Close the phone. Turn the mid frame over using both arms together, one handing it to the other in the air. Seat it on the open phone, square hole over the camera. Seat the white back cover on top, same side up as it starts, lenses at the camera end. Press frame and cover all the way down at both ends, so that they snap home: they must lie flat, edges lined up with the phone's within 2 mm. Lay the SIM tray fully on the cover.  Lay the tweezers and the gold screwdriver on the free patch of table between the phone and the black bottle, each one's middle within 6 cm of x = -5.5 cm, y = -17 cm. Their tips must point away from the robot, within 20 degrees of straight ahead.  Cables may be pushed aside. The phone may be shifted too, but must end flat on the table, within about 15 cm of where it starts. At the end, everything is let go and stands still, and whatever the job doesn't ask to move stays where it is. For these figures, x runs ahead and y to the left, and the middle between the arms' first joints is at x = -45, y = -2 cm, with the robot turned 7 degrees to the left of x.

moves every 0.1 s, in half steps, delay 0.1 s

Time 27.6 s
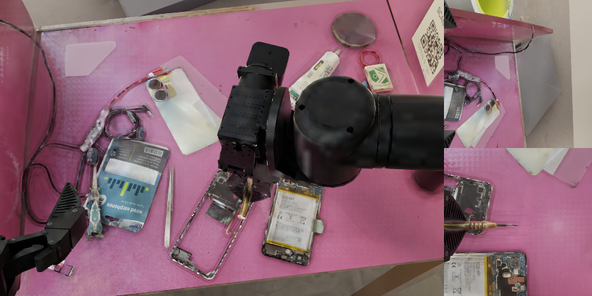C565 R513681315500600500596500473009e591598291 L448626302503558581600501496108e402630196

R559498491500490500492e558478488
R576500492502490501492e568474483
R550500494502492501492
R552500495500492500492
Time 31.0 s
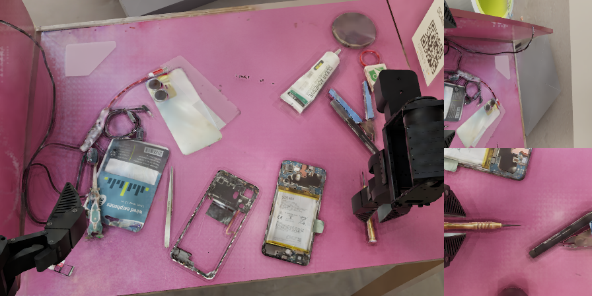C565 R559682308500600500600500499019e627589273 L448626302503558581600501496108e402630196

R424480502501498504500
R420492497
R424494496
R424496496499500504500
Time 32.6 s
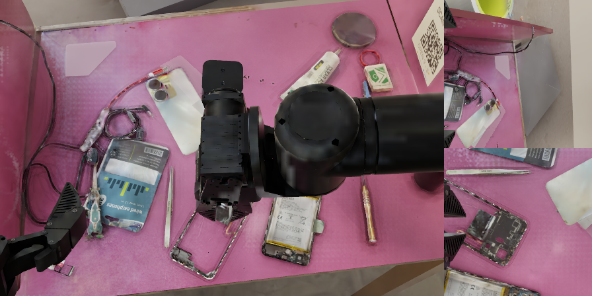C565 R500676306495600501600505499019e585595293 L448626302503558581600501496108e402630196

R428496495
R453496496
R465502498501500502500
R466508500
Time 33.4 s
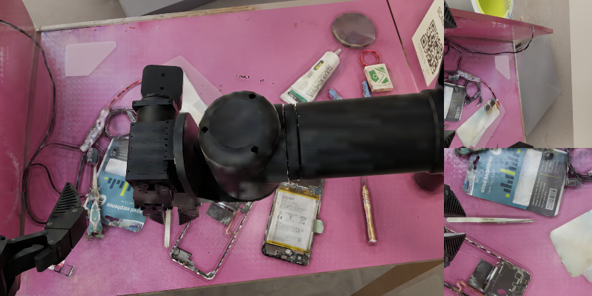C565 R483677306493600501600507499019e569597293 L448626302503558581600501496108e402630196

R494514498
R497516497
R499516498
R496514499
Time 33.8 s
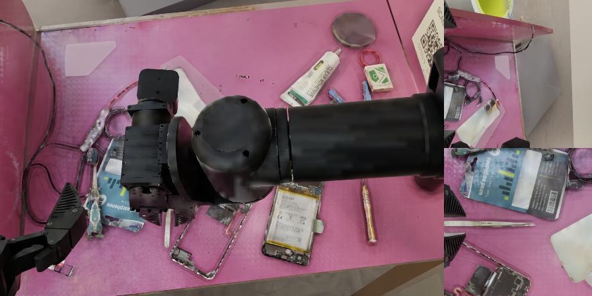C565 R482679306493600501600507498019e567598293 L448626302503558581600501496108e402630196

R498510499
R499504498
hold
hold
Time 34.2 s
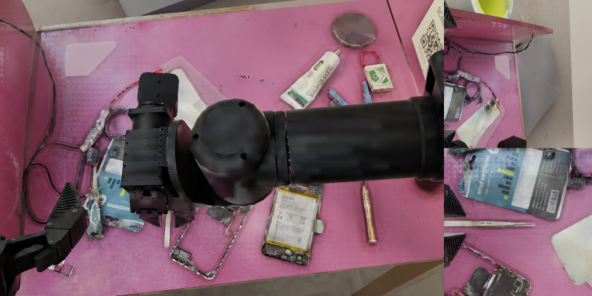C565 R481681306493600501600507498019e567598292 L448626302503558581600501496108e402630196

hold
R495506515499502502500
R495510532
R497514537498504501500
R496516532
R497522522
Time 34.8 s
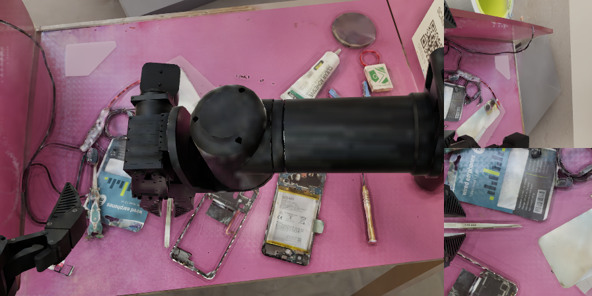C565 R481684312492600500600508497019e565599292 L448626302503558581600501496108e402630196

R497528511e490524491
R499530502e493528489
R499530496
R497516497
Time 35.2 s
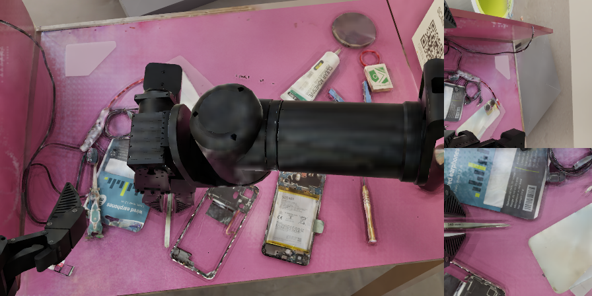C565 R481689314492600500600508497019e563602291 L448626302503558581600501496108e402630196

R498506499
R501506498500500500491
R501506498500500500491
R501506498500500500491
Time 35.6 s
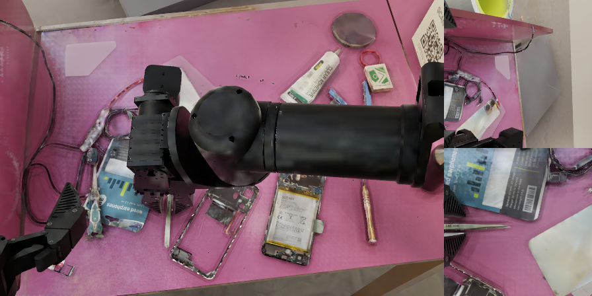C565 R480689314492600500600508497017e563603290 L448626302503558581600501496108e402630196

R501506498498502499495
R503504497
R502502499
R501504496
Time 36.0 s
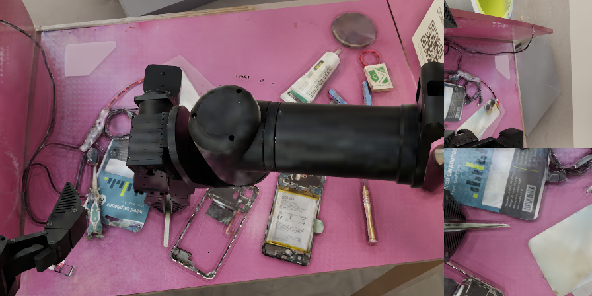C565 R480689314492600500600508496010e563603290 L448626302503558581600501496108e402630196

R501504496
R502504499
R502504499
R501488496500500500491
R503470497500500500491
R502458501500500500494
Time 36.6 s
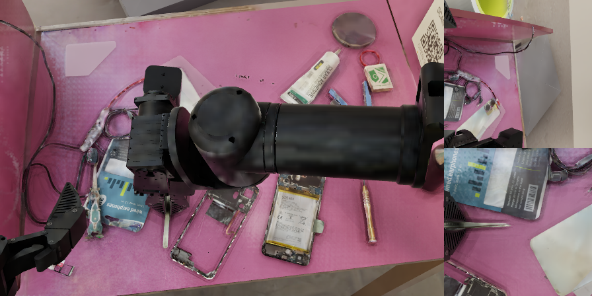C565 R480689313492600500600508496007e563602291 L448626302503558581600501496108e402630196

R499452510502500501494
R498470508502500501494
R498486506
R501494502
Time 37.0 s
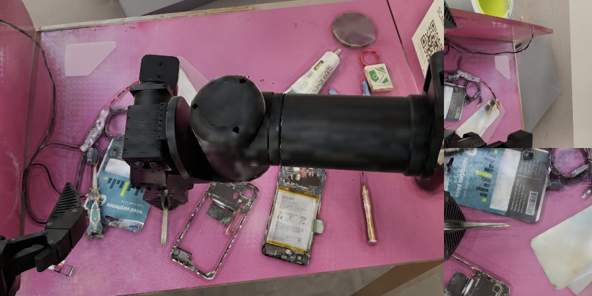C565 R480683313492600500600508497007e564600292 L448626302503558581600501496108e402630196

R501496502
R503496505
R503496505
R501496504
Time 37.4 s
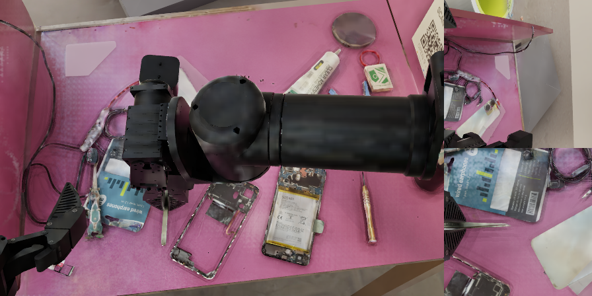C565 R480683313492600500600508497007e564600292 L448626302503558581600501496108e402630196

R499496502
hold
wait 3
R517496499
R534494500
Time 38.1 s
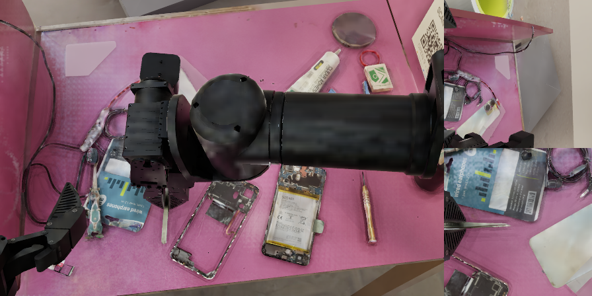C565 R481682313492600500600508497007e566600292 L448626302503558581600501496108e402630196

R556492502
R569490500
R552494501
R550498500
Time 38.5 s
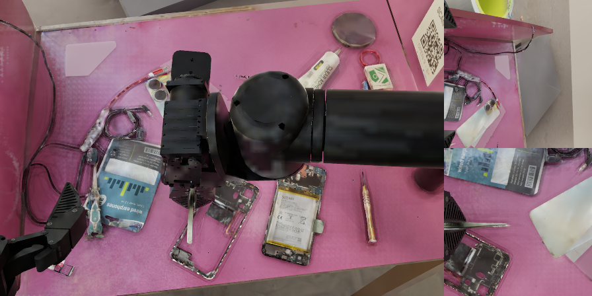C565 R491680313492600500600508496007e576599292 L448626302503558581600501496108e402630196

R561498498501498498494
R573500501
R573502499
R574504497499498498494
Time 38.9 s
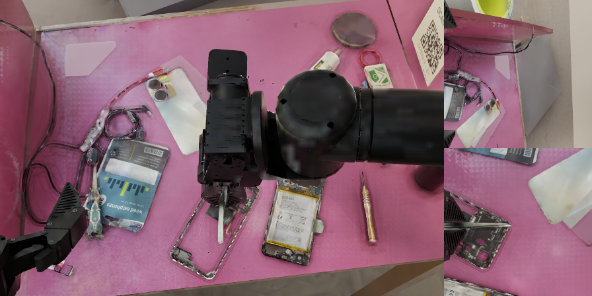C565 R504680313493600500600507497007e587598292 L448626302503558581600501496108e402630196

R573504499
R571502499499498496494
R574502497
R574502497
